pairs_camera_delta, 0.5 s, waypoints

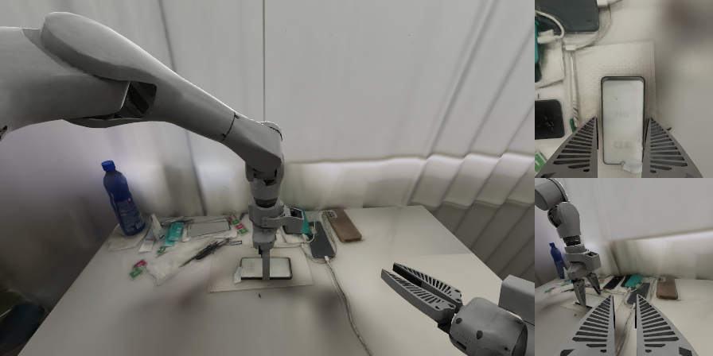R 269 202 456, -50 -21 84, 87 -10 49, 35. L -4 260 652, -1 86 52, 0 52 -86, 81. Base. Camera 588, 0 -85 -52

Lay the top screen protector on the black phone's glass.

R: rotation rx=-0.1 ry=+0.0 rz=+0.1 grip=+1 | L: position x=-9 y=-45 z=-32 rotation rx=-0.5 ry=+0.0 rz=-0.1 grip=+1 | base forward=+0 left=+0 turn_left=+0.0
